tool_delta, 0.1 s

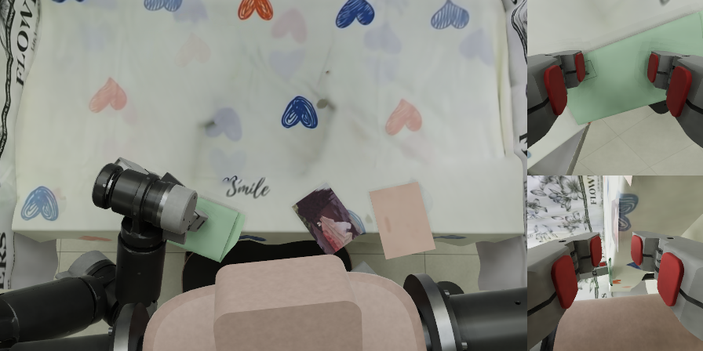R 187 1160 37, -62 12 78, 7 99 -10, 45. L -168 1152 171, 8 99 9, 74 1 -67, 90. Camera 1173, 0 98 19, 100 0 0

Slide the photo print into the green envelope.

R499498514500500500499 L500500500500500500499
